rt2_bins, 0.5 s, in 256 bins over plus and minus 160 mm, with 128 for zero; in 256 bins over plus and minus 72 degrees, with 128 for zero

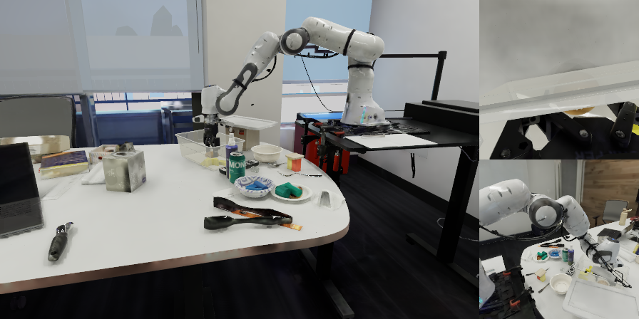R 682 -174 9, 0 1 -100, -29 96 1, 88. Camera 854 1323 476, -20 -93 -31, -98 21 0

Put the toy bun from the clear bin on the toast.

0 128 128 128 128 128 128 131
